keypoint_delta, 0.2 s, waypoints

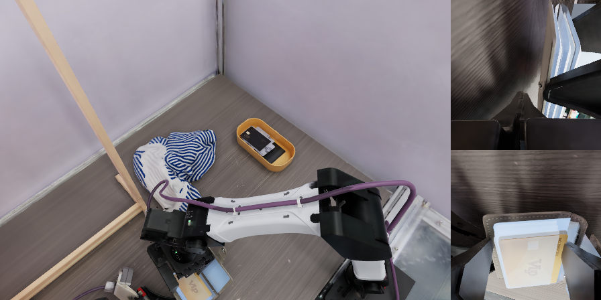R -95 721 113, -31 94 -14, 74 33 59, 64. L -90 743 64, 59 47 65, 36 -88 31, 0. Camera 759, 0 84 54, 100 0 0

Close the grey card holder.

R501504501503501501493499495 L506494505498505500494511496
